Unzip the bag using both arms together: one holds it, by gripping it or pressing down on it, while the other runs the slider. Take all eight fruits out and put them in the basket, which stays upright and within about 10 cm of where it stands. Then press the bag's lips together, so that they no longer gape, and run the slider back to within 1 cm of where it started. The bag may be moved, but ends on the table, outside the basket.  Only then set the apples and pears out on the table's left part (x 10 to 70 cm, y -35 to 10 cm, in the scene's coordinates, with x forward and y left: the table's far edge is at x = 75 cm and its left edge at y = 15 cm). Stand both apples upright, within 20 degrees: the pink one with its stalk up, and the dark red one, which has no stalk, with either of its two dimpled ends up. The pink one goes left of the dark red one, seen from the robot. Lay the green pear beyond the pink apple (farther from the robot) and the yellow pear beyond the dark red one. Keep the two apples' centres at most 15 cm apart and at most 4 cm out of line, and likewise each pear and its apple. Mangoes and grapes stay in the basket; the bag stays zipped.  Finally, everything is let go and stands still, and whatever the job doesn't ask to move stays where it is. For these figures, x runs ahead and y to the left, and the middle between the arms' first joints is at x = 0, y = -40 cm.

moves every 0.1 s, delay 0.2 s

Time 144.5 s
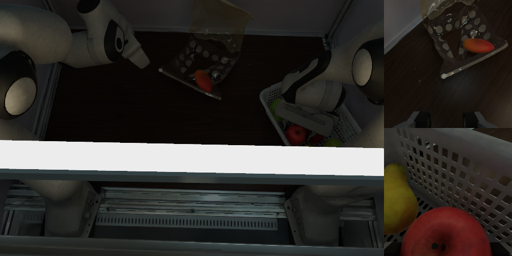C563 R596770381484589456414508550068e603622345 L457727436531593520556499417027e406619335

R502501498
hold
hold
hold
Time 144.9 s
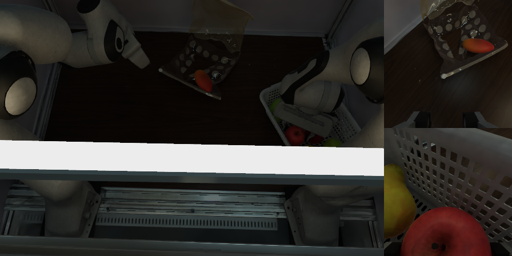C563 R596771381484588456414509550068e603623346 L457727436531593520556499417027e406619335

hold
hold
R500499499501500500514
R500499500501500500509
R499499500500500500505
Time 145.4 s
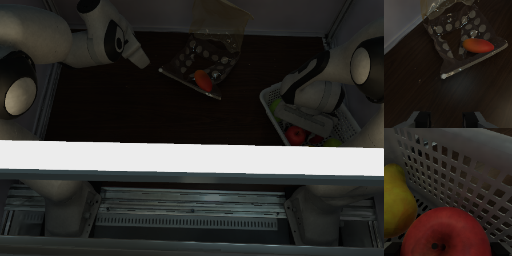C563 R597771381484588456414509550071e603623346 L457727436531593520556499417027e406619335

hold
hold
hold
hold
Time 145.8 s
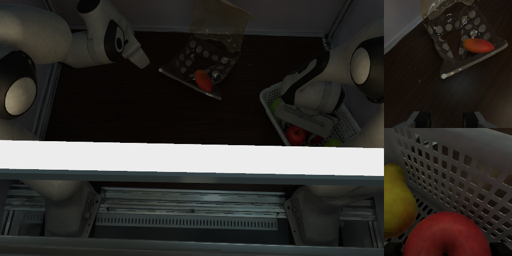C563 R597771381484588456414509550074e603623346 L457727436531593520556499417027e406619335

hold
R501483503
R502469507
R504450511
R507437515
R509440514
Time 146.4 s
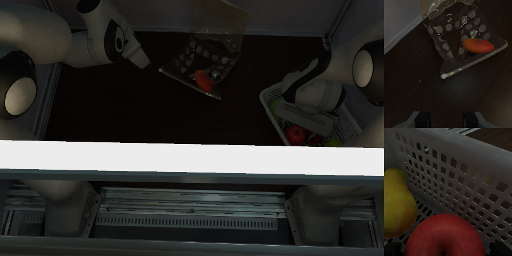C563 R596766382482588456414508550074e604621340 L457727436531593520556499417027e406619335

R510448511
R511467505500500497500
R510482501499500496500
R510493499499500496500
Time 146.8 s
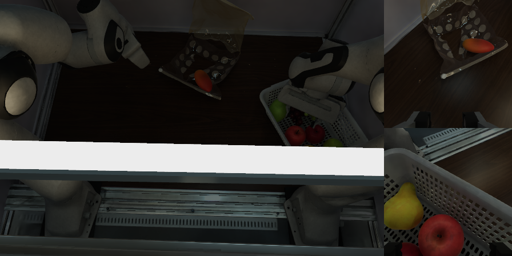C563 R596751386481589458413505550074e606619327 L457727436531593520556499417027e406619335

R510498498498501496500
R510499498498501496500
R510499498498500496500
R508499499498500497500
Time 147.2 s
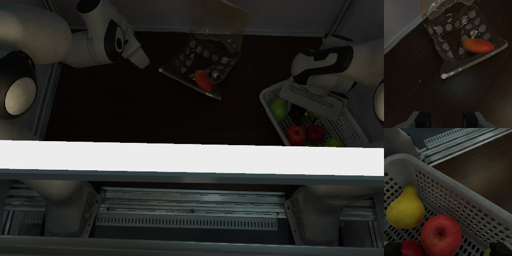C563 R596749386482589458414506550074e606618323 L457727436531593520556499417027e406619335

R505499500
R502499501
R500499502
R499499502
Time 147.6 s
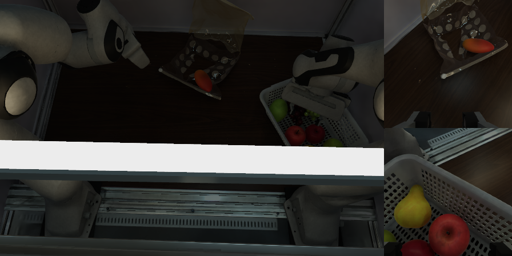C563 R599749385484588456414509550074e606618323 L457727436531593520556499417027e406619335

hold
hold
hold
hold
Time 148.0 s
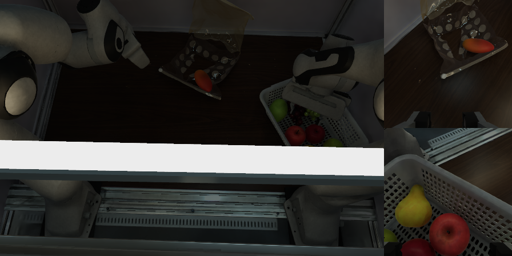C563 R598749386484589456414509550074e606618323 L457727436531593520556499417027e406619335

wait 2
Re500500501
R500500501500502499500e500500501
R499499503500504498500e500500501
R497499505500506497500e499500502
R496498507499508495500e499500503
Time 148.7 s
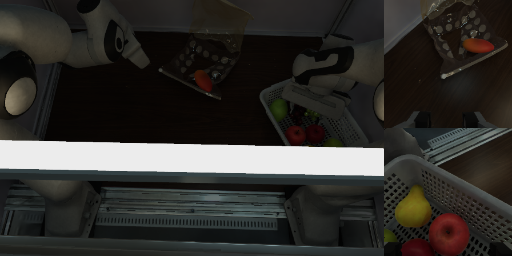C563 R598749386484589456415510551074e606618323 L457727436531593520556499417027e406619335

R494497509499511494500e499500504
R493496510499513493500e499500505
R491496511499515492500e499500506
R489496513498516491500e498500507
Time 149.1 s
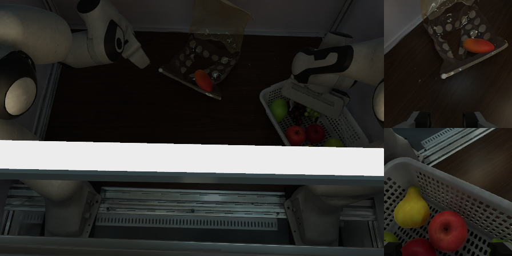C563 R598747388485589458421515560074e606618323 L457727436531593520556499417027e406619335

R487495514498518490500e498500508
R485495515498519490500e498500509
R483494516498521489500e498501510
R482494516498523489500e498501510
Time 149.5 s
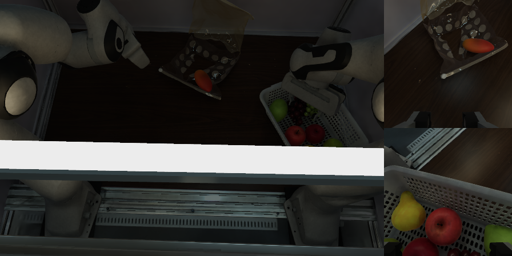C563 R596745392486590459435523573074e605618324 L457727436531593520556499417027e406619335

R481494517498524488500e497501511
R480493518498525488500e497501511
R479493518498526488500e497501512
R478492518498527488500e497501512
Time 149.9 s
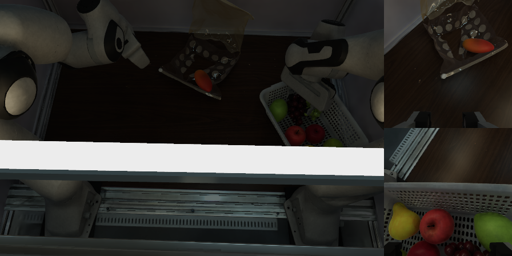C563 R592743396488591461458531585074e605619325 L457727436531593520556499417027e406619335

R477492518498528488500e496501512
R476492518498529488500e496501512
R475492518498529488500e495501512
R474492517498529489500e495501512
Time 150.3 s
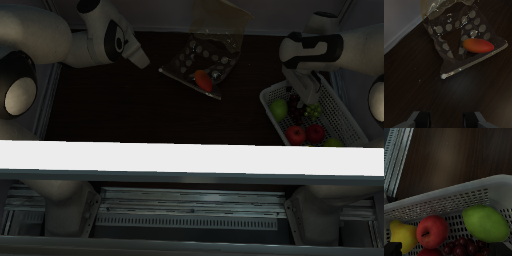C563 R587740402490592463489536593074e604619327 L457727436531593520556499417027e406619335

R473491516498529489500e495501511
R473491516498530489500e496501511
R472491515499530490500e496501510
R472491515499529491500e495501510
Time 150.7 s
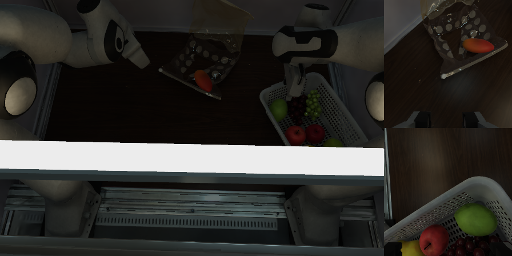C563 R581736406492593465521536591074e603619328 L457727436531593520556499417027e406619335

R473491514499528491500e495501510
R473491513499528492500e495501510
R473492512499527493500e495501510
R473492511498526493500e495502510
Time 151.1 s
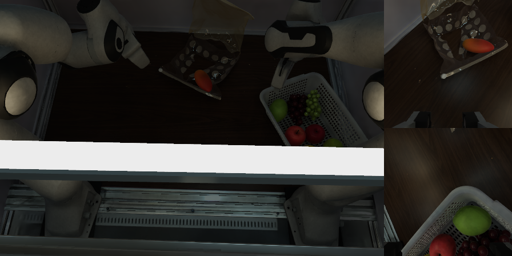C563 R575733411493594467551532580074e602619330 L457727436531593520556499417027e406619335

R473492510498525494500e495502509
R474492509498524495500e495502509
R475493509499522495500e496501508
R476494507499520496500e496501507
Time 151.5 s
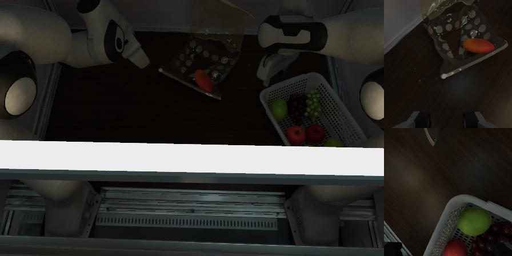C563 R569730414494595469572526565074e601619331 L457727436531593520556499417027e406619335

R478494506499518497500e496501507
R480495505499516498500e497501506
R482496505499514498500e497501506
R483496504499512499500e497501506
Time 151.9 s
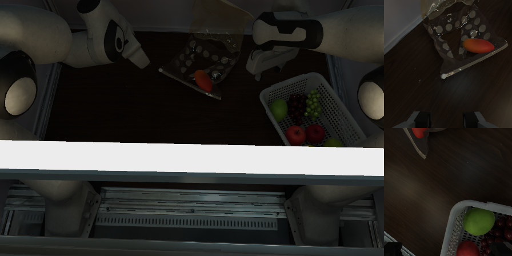C563 R565728416494595470584521550074e600619332 L457727436531593520556499417027e406619335

R485497503499510500500e498501505
R488498502499507501500e498501505
R490499501498504502500e498501504
R492500501498503502500
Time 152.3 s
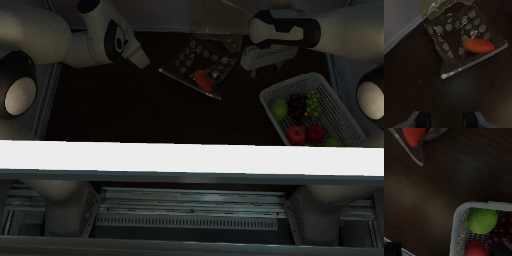C563 R562727417494596471589518542074e600620333 L457727436531593520556499417027e406619335

R493500501499502503500
R493500501499502503500
R493500501499502503500
R494500501
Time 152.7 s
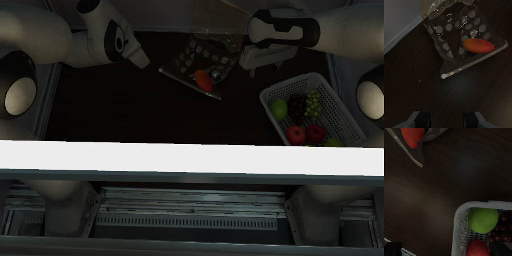C563 R562727417494595470590518540074e600620333 L457727436531593520556499417027e406619335

R496501501
R497501500
R499501500
hold
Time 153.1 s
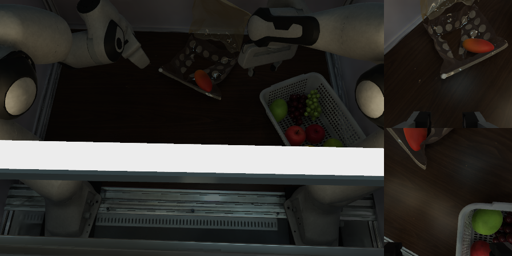C563 R561727417492595470590520539074e599620334 L457727436531593520556499417027e406619335

hold
hold
hold
R484505507501499500496
R467510514
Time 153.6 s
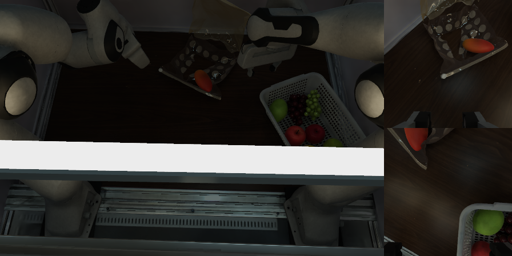C563 R560727417492595470590520539074e599620335 L457727436531593520556499417027e406619335

R444518524503499500500
R428525531503500499505
R419530535504500499500
R416532538504500499500
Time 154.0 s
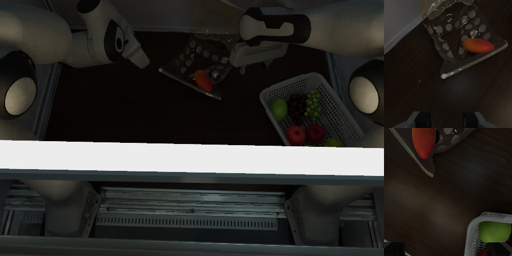C563 R549730421492596472589520541069e595622341 L457727436531593520556499417027e406619335

R419536542505501500500
R424539546506501500500
R445549549506501499500
R465557552505500498500
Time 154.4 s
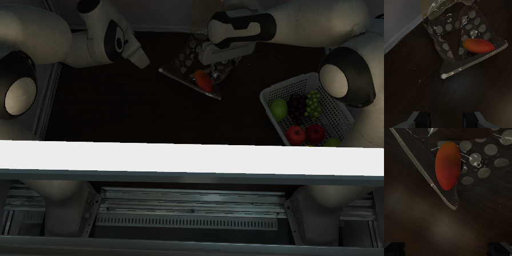C563 R525739431491597476589519542069e585630355 L457727436531593520556499417027e406619335

R483553546504500498500
R492544540503500498500
R496525528503500499500
R497509519503500499500
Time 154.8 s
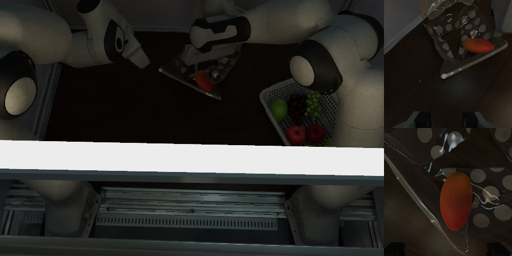C563 R517755442491597478589517542069e577640368 L457727436531593520556499417027e406619335

R498499513503499500500
R500495509503499499500
R501495507503499499500
R502496506
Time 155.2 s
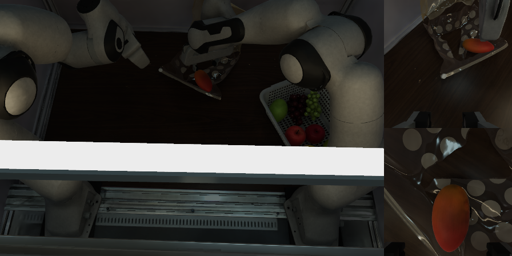C563 R516758446491597479589517542069e575645372 L457727436531593520556499417027e406619335

R502497505
R501498503
hold
hold
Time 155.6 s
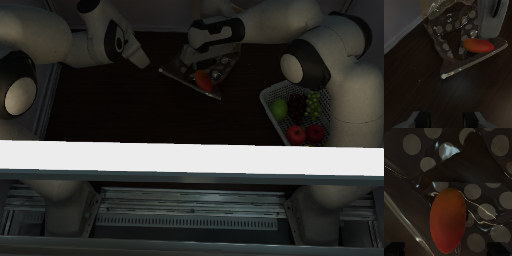C563 R516758447493598480589515544069e575645372 L457727436531593520556499417027e406619335

hold
hold
hold
hold
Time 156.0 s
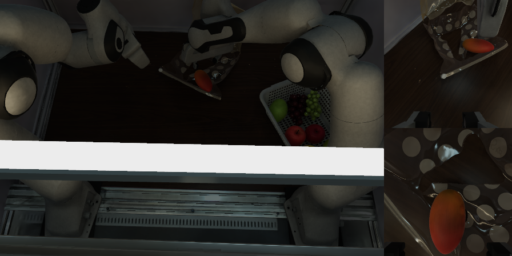C563 R516758447492598481589515543069e575645372 L457727436531593520556499417027e406619335

hold
R500515498500502500505
R498529497500503500505
R497539495500503500500
R496543494
R496541493
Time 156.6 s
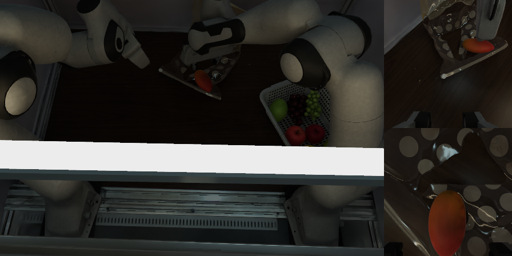C563 R516762447492598481590515541073e574647374 L457727436531593520556499417027e406619335

R496537493
R496533493
R496530494
R496521495
